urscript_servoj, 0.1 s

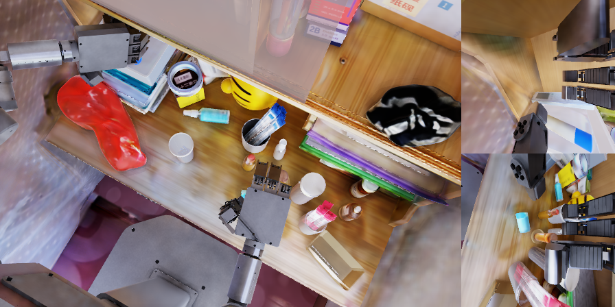R joints -134 124 -137 113 32 9 96, 405 -103 167, 25 30 -92, -93 34 -14, 43, tips -61 -65 138, -69 -115 136, -45 -132 134, -6 -90 64. L joints -36 117 -80 119 32 -73 50, 573 357 277, 50 72 -49, 83 -56 3, 41, tips -57 84 127, -62 130 122, -40 156 128, -11 105 33. Camera 247 -128 1093, 23 12 -97, 47 -88 0
servoj([-2.3340, 2.1726, -2.3982, 1.9735, 0.5651, 0.1508, 1.6671]) # right
rq_move(166) # right
set_thumb([-0.061, -0.065, 0.138]) # right
set_index([-0.069, -0.115, 0.136]) # right
set_middle([-0.045, -0.132, 0.134]) # right
set_ring([-0.006, -0.090, 0.064]) # right
servoj([-0.6316, 2.0377, -1.3918, 2.0701, 0.5661, -1.2670, 0.8705]) # left
rq_move(174) # left
set_thumb([-0.057, 0.084, 0.127]) # left
set_index([-0.062, 0.130, 0.122]) # left
set_middle([-0.040, 0.156, 0.128]) # left
set_ring([-0.011, 0.105, 0.033]) # left

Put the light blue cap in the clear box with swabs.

servoj([-2.2784, 2.1703, -2.3325, 1.8495, 0.5217, 0.0443, 1.3216]) # right
rq_move(159) # right
set_index([-0.069, -0.114, 0.135]) # right
rq_move(168) # left
set_thumb([-0.057, 0.085, 0.126]) # left
set_ring([-0.011, 0.105, 0.032]) # left
